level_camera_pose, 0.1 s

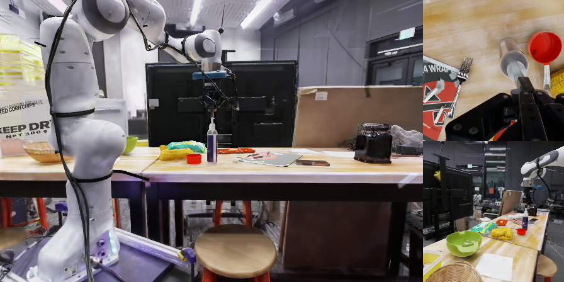R 3 15 991, 0 100 1, -97 0 22, 0. Camera 237, 0 13 99, 100 1 0
R501504498500600501403500522000

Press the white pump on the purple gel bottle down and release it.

R500495497500600500402500522040
